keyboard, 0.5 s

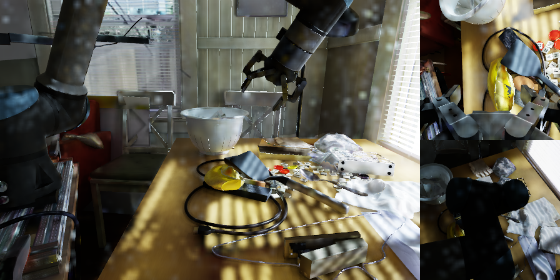R 126 74 663, -45 82 37, 86 51 -8, 85. Camera 322, 0 27 96, 100 0 0

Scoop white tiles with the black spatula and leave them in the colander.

> d41 f60 s15 i17 q13 l5
